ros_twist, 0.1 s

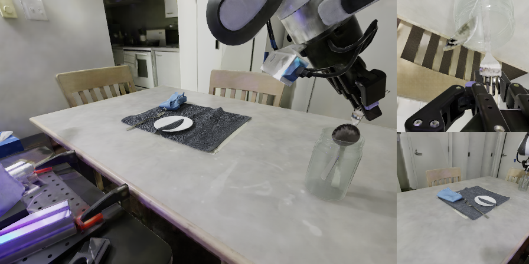R 489 -478 180, 31 -54 -78, 85 52 -1, 23. Camera 45 -443 299, 71 55 -44, 61 -79 -1

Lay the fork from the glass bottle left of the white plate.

twist: {linear: {x: 0.035, y: -0.044, z: 0.154}, angular: {x: -0.02, y: 0.00, z: 0.04}}
gripper: {position: 0.000}
